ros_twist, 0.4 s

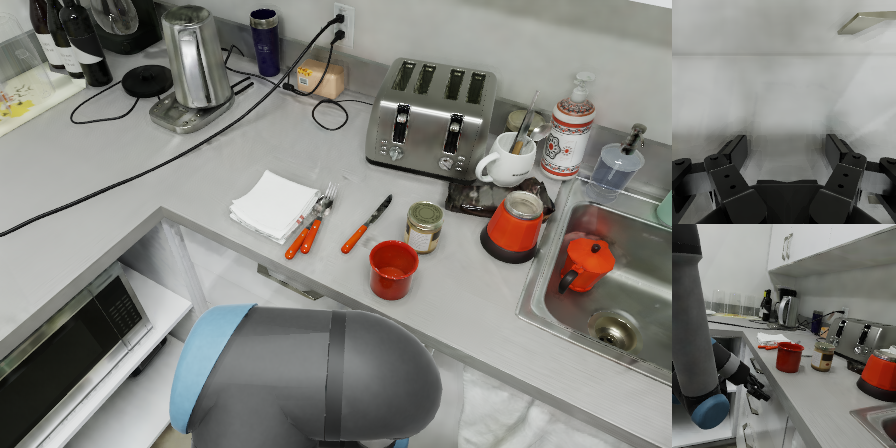R 641 -184 -118, 54 -57 -62, 72 69 0, 70. Camera 153 6 754, 65 -20 -73, -29 -96 1

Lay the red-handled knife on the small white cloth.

twist: {linear: {x: -0.070, y: 0.088, z: 0.082}, angular: {x: 0.04, y: 0.05, z: 0.00}}
gripper: {position: 0.069}
